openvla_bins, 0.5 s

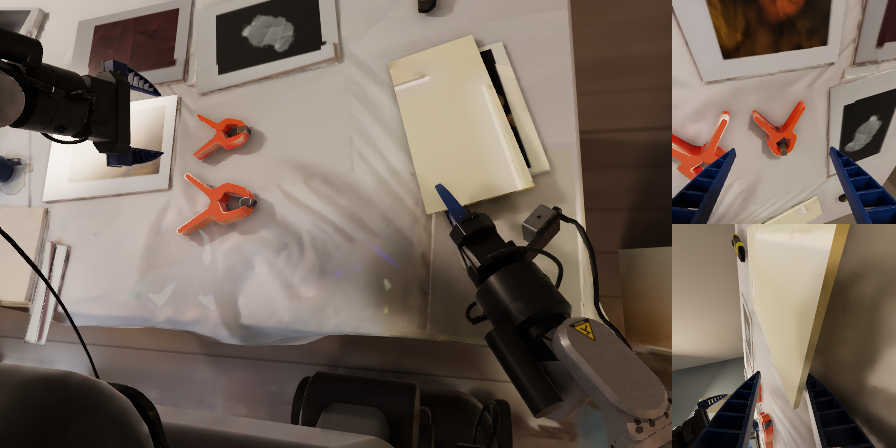R 162 -35 675, -30 -69 66, 40 54 74, 41. L -302 -170 749, 41 -4 91, -3 -100 -3, 94. Camera 699, -26 -24 -93

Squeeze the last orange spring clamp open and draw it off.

128 128 128 128 128 128 105 115 133 115 137 128 127 237
